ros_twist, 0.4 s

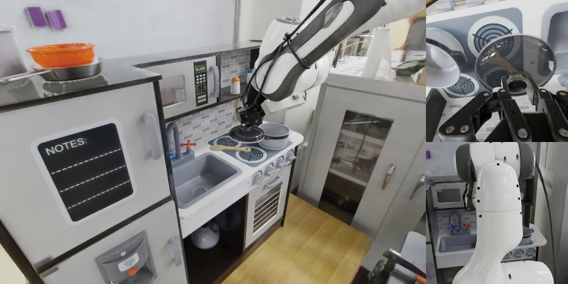R 677 -94 132, 39 -7 -92, 19 98 0, 31. Camera 238 455 458, 65 -58 -49, -68 -74 -3

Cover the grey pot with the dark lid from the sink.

twist: {linear: {x: -0.008, y: -0.233, z: -0.004}, angular: {x: -0.01, y: 0.00, z: -0.31}}
gripper: {position: 0.000}
